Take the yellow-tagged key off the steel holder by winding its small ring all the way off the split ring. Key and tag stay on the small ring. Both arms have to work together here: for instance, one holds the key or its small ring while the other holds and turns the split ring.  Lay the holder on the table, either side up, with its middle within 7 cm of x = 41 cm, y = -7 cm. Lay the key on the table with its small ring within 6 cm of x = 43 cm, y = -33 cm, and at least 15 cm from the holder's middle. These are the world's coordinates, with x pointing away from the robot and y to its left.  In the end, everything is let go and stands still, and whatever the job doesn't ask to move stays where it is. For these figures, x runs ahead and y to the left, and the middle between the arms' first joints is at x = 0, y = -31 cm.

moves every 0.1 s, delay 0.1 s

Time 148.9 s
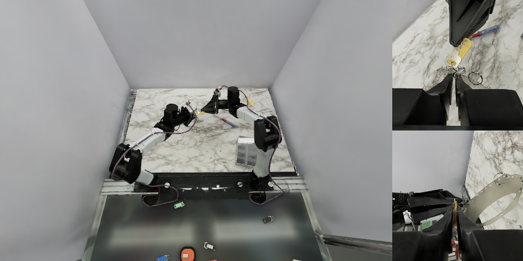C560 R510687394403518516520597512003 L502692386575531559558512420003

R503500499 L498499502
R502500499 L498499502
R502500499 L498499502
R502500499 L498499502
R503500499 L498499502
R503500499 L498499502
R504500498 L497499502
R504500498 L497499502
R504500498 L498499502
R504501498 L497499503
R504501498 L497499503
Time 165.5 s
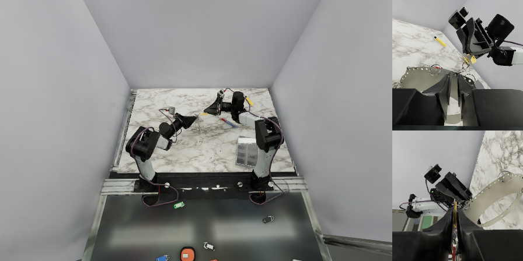C560 R515687392402507519510598518003 L501693386573479565538433436009

R496500502 L496501496
R495500501 L496501494
R495500501 L494501493
R495500501 L493498493502500502500
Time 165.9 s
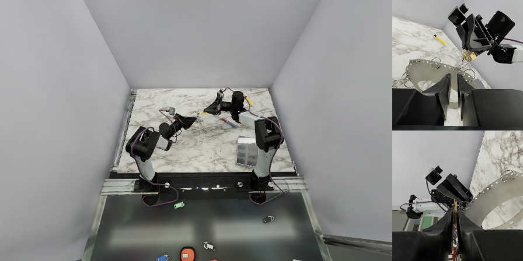C560 R514687393402507519510598517003 L501694385573480565538432437009

R496500501 L491495494505500505500
R497500500 L491492494507501508500
R497500500 L491492495508501511500
R497500500 L492497495506501514500
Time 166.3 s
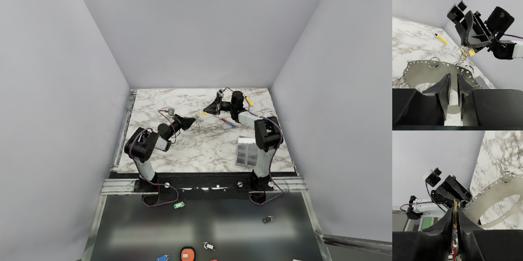C560 R514686393402507519510598517003 L500694384574480564539435435009

R497500500 L493506497503501518500
L495513499500501520500
L496515501499501522500
L498515502499501523500
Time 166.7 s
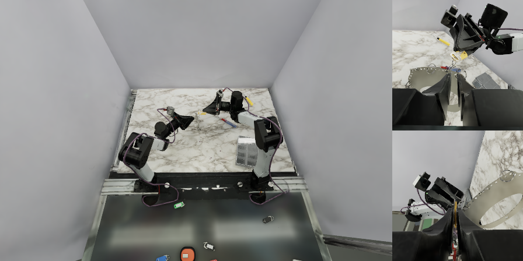C560 R513687393402507520510598517003 L498689382577481560546451426009

L498512504500501524500
L498511504501501525500
L498512503501501525500
L498514502501501526500
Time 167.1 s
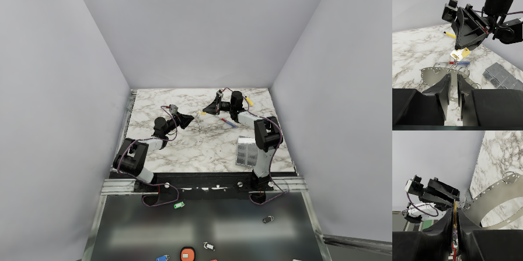C560 R513686393402507520510598517003 L498687383580492559553466422009

L498514500501502527500
L498513499501502527500
L499512497502502527500
L501513495502502527500
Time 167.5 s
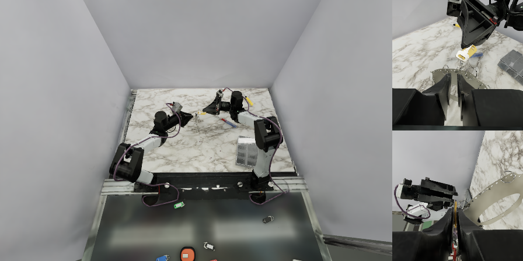C560 R513687393402507520511598517003 L497687385581504559559485421009

L502513494501502527500
L500512495501501527500
L498511495502501527500
L496510494502500527500
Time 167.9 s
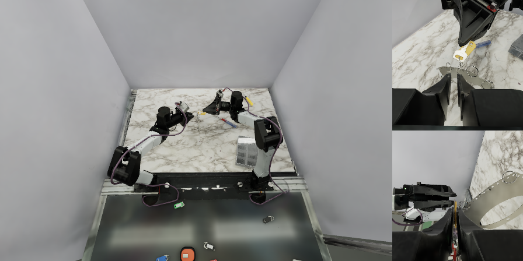C560 R513687393402507520511598517003 L499687385580517557558505418009

L496510494502500526500
L496509493502500525500
L495508493502500525500
L495508493502500524500
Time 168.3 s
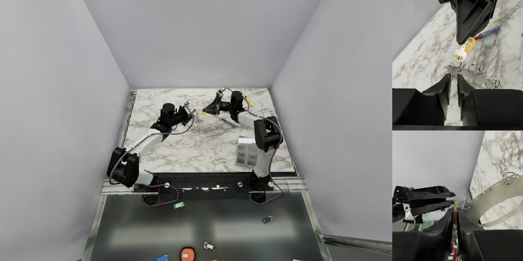C560 R513687393402507520511598517003 L500687385576528558554523419009

L495507492502500523500
L494507492502500521505
L494508492501500520505
L494508493500499518500
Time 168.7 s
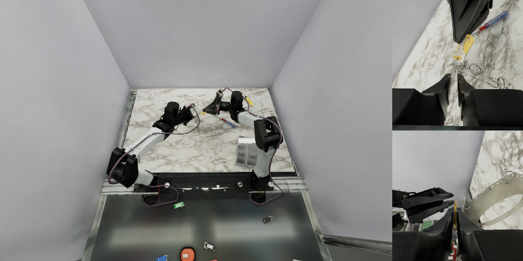C560 R513687393402507520511598517003 L501687385571537560547538420011

L494506493500499517500
L495507493498499513500
L494509493497499510500
L494509494495499507500
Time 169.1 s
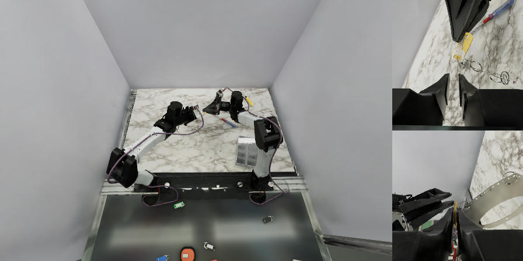C560 R513687393402507520511598517003 L501686385567542562542547422013

L495509493495499506500
L496508493495499505500
L497507493495499504500
L497507494495500504500
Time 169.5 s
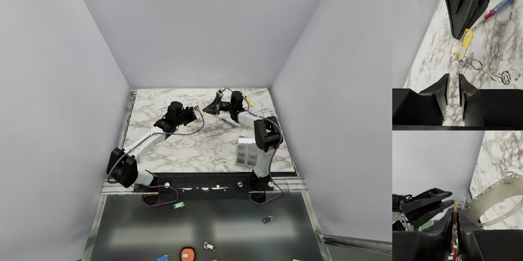C560 R513687393402507520511598517003 L500687385565544562542548423013

L497506494495500503500
L497506495496500502500
L498505497
L499504498
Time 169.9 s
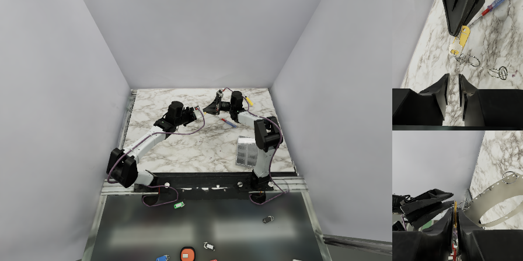C560 R513687393402507520511598517003 L499688383564547560540546421013

hold
hold
hold
hold
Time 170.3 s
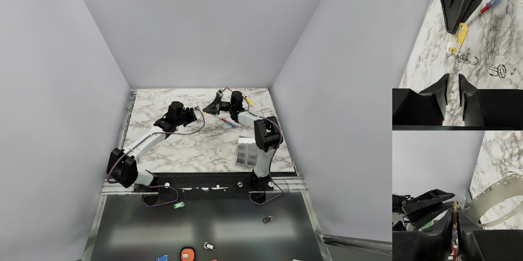C560 R513687393402507520511598517003 L499688383564549560540546421013

hold
hold
hold
hold
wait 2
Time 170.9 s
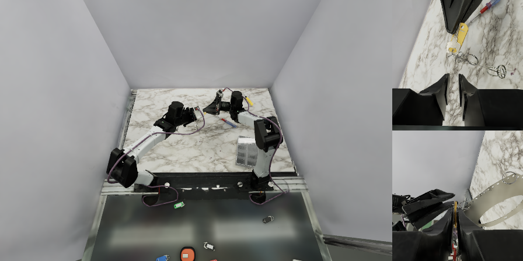C560 R513687393402507520511598517003 L499688383564549560540546421013

hold
hold
hold
hold
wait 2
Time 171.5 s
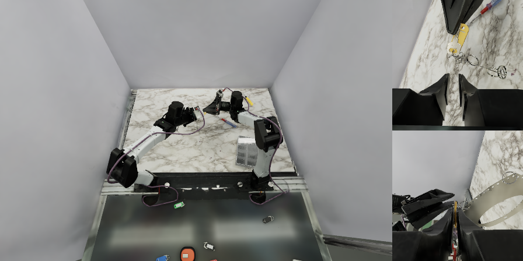C560 R513687393402507520511598517003 L499688383564548560540546421013

hold
hold
hold
hold
hold
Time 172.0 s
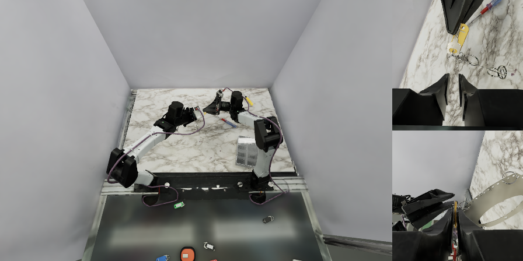C560 R513687393402507520511598517003 L499688383564548560540546421013

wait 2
L501501500503496497500
L502502500506491495500
L503502499508488492500
L505494501511486490500
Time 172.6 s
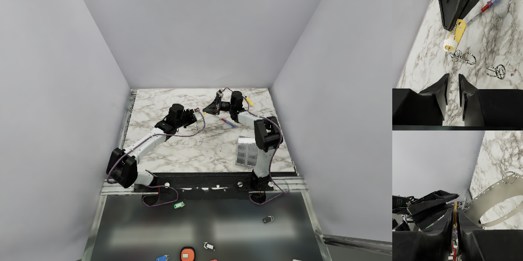C560 R513687393402507520511598517003 L499692382562547562543546422013

L504487505514484488500
L503484508515482487500
L502485508515482487500
L501484508515481487500
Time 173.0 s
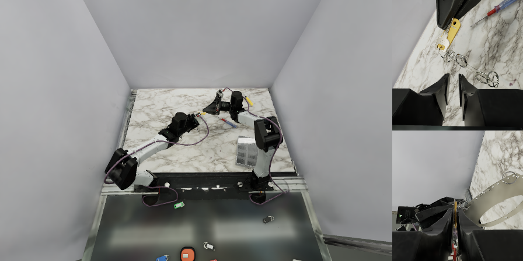C560 R513687393402507520511598517003 L501694381557538573555549432013

L501485508515481486500
L501488508514481487500
L500492510510485490500
L499492512507489493500
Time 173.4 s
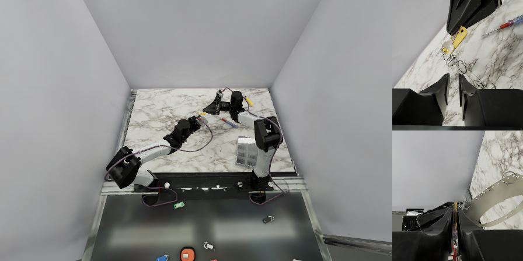C560 R513687393402507520511598517003 L503693381549523584568551447013

L498491512505493495500
L500492510503495496500
L500495507502497497500
L500496506501497498500
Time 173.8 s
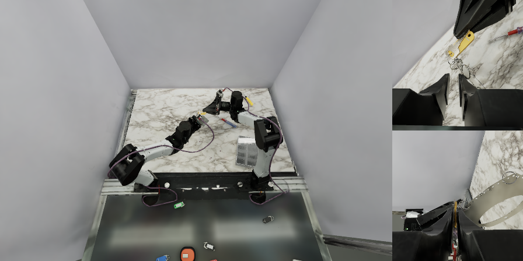C560 R513687393402507520511598517003 L503692383545518588573550453013

L500495505
L500496505
L500496505
L501495504
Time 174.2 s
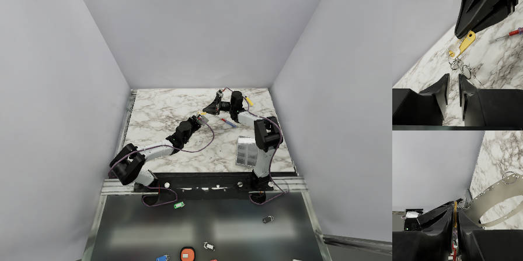C560 R513687393402507520511598517003 L502692384544517588573550454013

L501494504
L501493503
L501494502
L500497501
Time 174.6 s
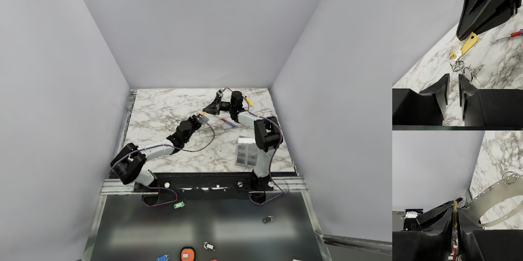C560 R513687393402507520511598517003 L503692385543517589575549455013

hold
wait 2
L501500500500501500496
hold
L501500501500502498500
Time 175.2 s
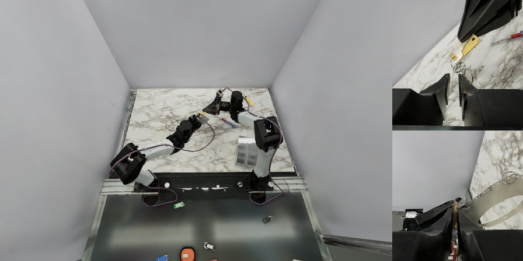C560 R513687393402507520511598517003 L503691385543516589575549455011

L502500502501502497500
L503500503501502496500
L502502504501502496500
L502504504500502497500
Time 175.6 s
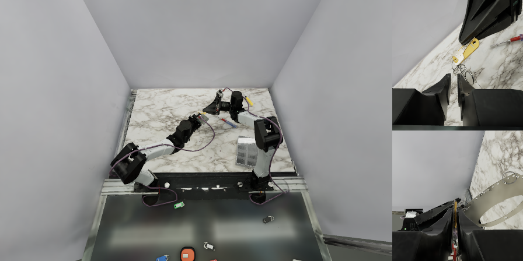C560 R513687393402507520511598517003 L503690385543514589576548456009

L501504504
L501504503
L501503502
L501502502
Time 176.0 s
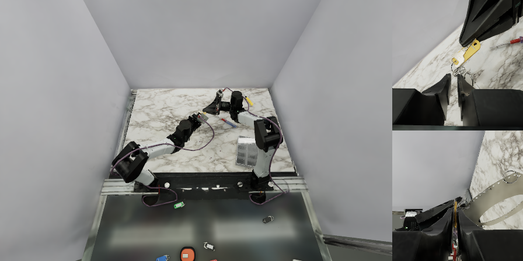C560 R513687393402507520511598517003 L504691387544513589576546455009

L501502501
L501502501
hold
hold
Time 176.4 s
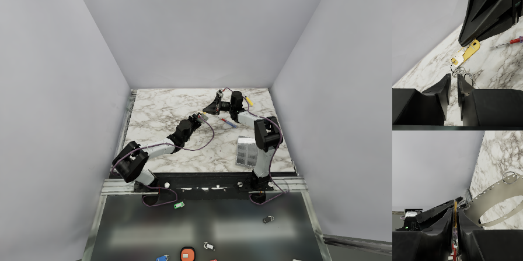C560 R513687393402507520511598517003 L504691387544513589576546455009

hold
hold
hold
hold
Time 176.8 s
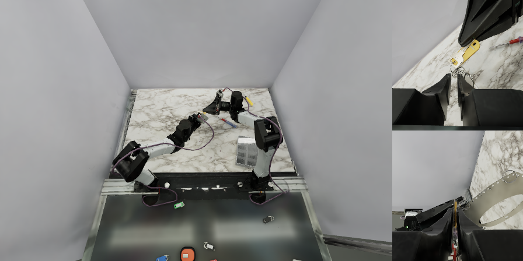C560 R513687393402507520511598517003 L504691387545513588576546454009

hold
hold
hold
hold
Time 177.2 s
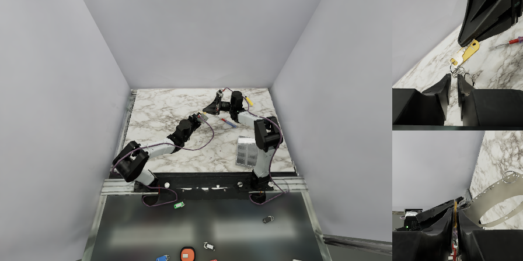C560 R513687393402507520511598517003 L504691387545513588576546454009

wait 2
L499500500
L498499501
L498499502
L498499502
L499499502
L500499502
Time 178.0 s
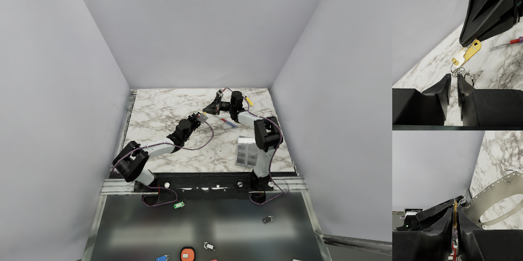C560 R513687393402507520511598517003 L503691387545513588576546454009

hold
hold
hold
hold
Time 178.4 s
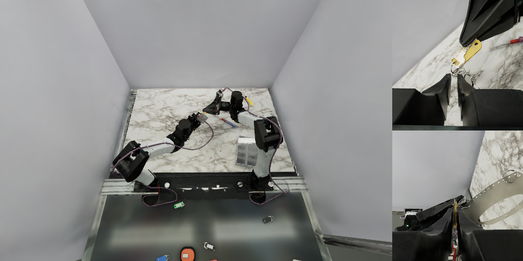C560 R513687393402507520511598517003 L503691387545513588576546454009

hold
hold
hold
hold
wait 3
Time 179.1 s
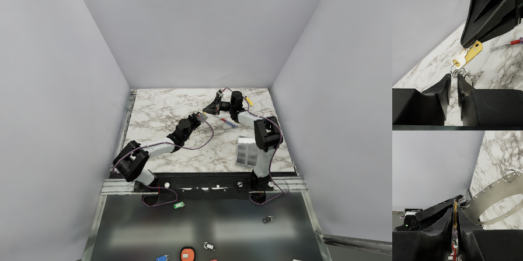C560 R513687393402507520511598517003 L504691388545513588576546454009

hold
hold
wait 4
L500502500499503501500
L500502499497505501500
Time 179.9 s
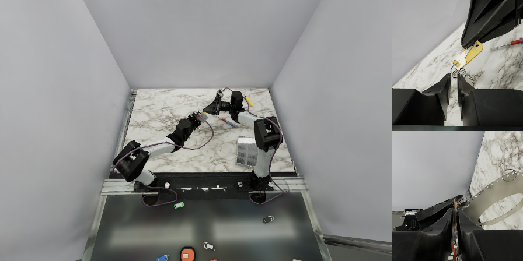C560 R513687393402507520511598517003 L504691388545513588576546454009

L501503499495509502500
L501502499494511502500
L502501497494512502500
L502500495495512501500
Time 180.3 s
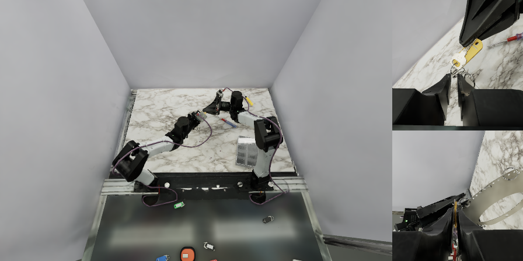C560 R513687393402507520511598517003 L503692389550517585572545448009

L503500494496509501500
L503499494498507500500
L502499495499504500500
L501498495
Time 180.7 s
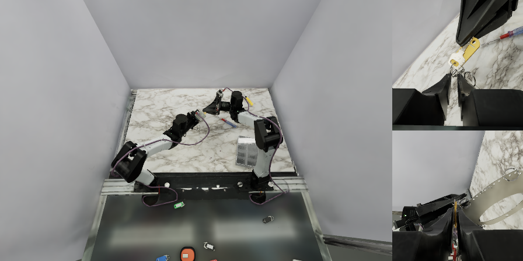C560 R513687393402507520511598517003 L504693389556521580568543441009

L499497496
L498497497
L498497497
L499499498
